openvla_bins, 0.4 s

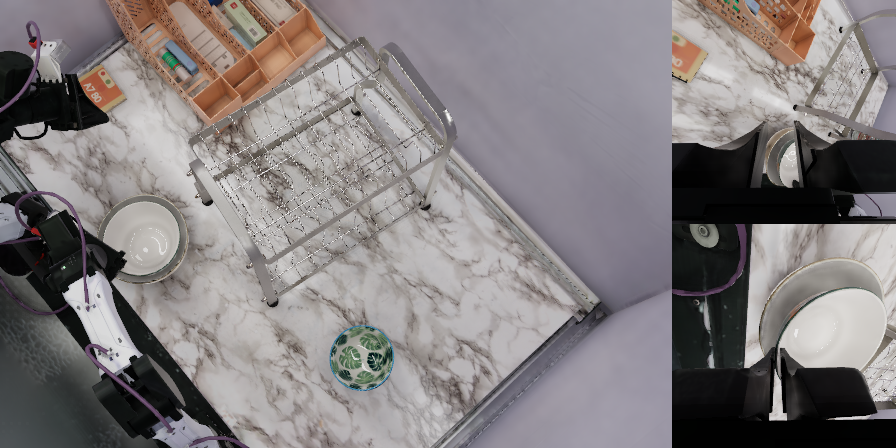R -433 80 1501, -12 -9 99, 58 -82 -1, 5. L -453 -207 1450, 60 -28 75, 79 13 -59, 35. Camera 1592, 0 -25 -97

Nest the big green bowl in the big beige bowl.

130 137 151 125 129 128 0 128 128 128 128 128 128 107
